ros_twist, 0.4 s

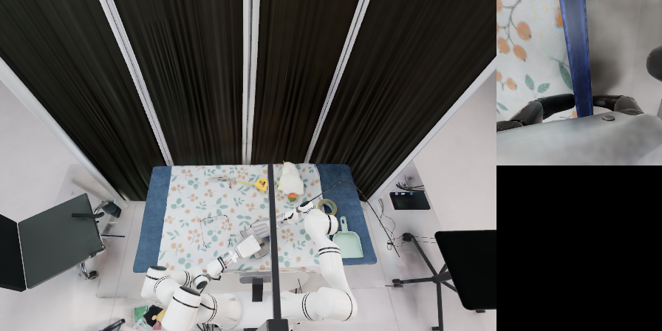R 387 -55 23, 27 -20 -94, -38 88 -29, 8, tips 0 104 110, -13 116 137, -19 85 83, -35 87 75, -51 85 66. L 292 -4 46, 19 -41 -89, 37 -81 45, 51, tips 2 88 128, 16 130 144, 24 79 93, 38 81 81, 52 81 67. Camera -86 48 1362, 54 -1 -84, -1 -100 1

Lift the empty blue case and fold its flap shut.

right_twist: {linear: {x: 0.000, y: 0.000, z: 0.044}, angular: {x: 0.26, y: 0.16, z: 0.00}}
right_gripper: {position: 0.037}
right_thumb: {thumb_x: -0.004, thumb_y: -0.012, thumb_z: 0.024}
right_index: {index_x: 0.000, index_y: 0.022, index_z: 0.007}
right_middle: {middle_x: 0.000, middle_y: 0.000, middle_z: 0.000}
right_ring: {ring_x: 0.000, ring_y: 0.000, ring_z: 0.000}
right_little: {little_x: 0.000, little_y: 0.000, little_z: 0.000}
left_twist: {linear: {x: 0.000, y: 0.000, z: 0.000}, angular: {x: 0.00, y: 0.00, z: 0.00}}
left_gripper: {position: 0.057}
left_thumb: {thumb_x: 0.000, thumb_y: 0.000, thumb_z: 0.000}
left_index: {index_x: 0.000, index_y: 0.000, index_z: 0.000}
left_middle: {middle_x: 0.000, middle_y: 0.000, middle_z: 0.000}
left_ring: {ring_x: 0.000, ring_y: 0.000, ring_z: 0.000}
left_little: {little_x: 0.000, little_y: 0.000, little_z: 0.000}
